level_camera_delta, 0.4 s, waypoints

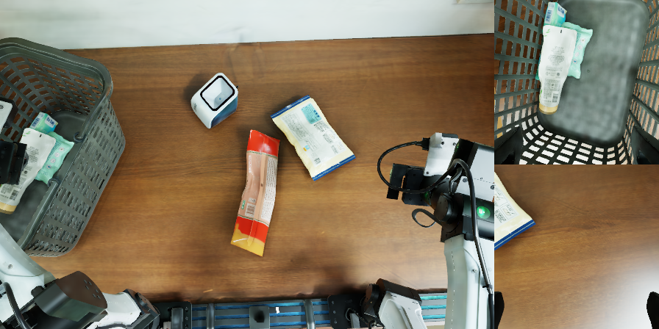R 344 705 246, 10 83 55, 99 -4 -12, 97. L -428 599 249, -17 90 39, 96 24 -13, 74. Camera 919, 0 93 36, 100 0 0

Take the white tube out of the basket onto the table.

R500500500500500500500 L415631486494517516499
